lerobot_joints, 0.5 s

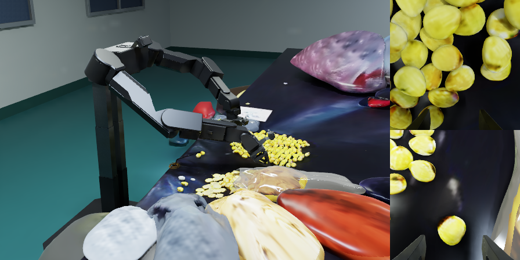R joints -56 1 52 -34 -42 -1 40, 677 -24 44, 58 27 -77, 42 -91 0, 45. L joints 61 -46 -89 88 74 14 -64, 451 255 40, 8 -3 -100, -51 -86 -1, 38. Camera 951 -1663 790, -32 88 -34, 94 35 0
{"right_j1.pos": -55.5, "right_j2.pos": 1.3, "right_j3.pos": 51.9, "right_j4.pos": -34.4, "right_j5.pos": -42.4, "right_j6.pos": -1.0, "right_j7.pos": 39.7, "right_grip.pos": 45, "left_j1.pos": 61.1, "left_j2.pos": -46.1, "left_j3.pos": -89.2, "left_j4.pos": 88.1, "left_j5.pos": 74.5, "left_j6.pos": 14.3, "left_j7.pos": -63.9, "left_grip.pos": 38}

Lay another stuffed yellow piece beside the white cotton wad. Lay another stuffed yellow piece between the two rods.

{"right_j1.pos": -55.8, "right_j2.pos": 1.3, "right_j3.pos": 52.1, "right_j4.pos": -34.3, "right_j5.pos": -42.5, "right_j6.pos": -1.0, "right_j7.pos": 39.7, "right_grip.pos": 45, "left_j1.pos": 61.3, "left_j2.pos": -46.6, "left_j3.pos": -89.0, "left_j4.pos": 87.9, "left_j5.pos": 75.0, "left_j6.pos": 14.4, "left_j7.pos": -64.0, "left_grip.pos": 40}
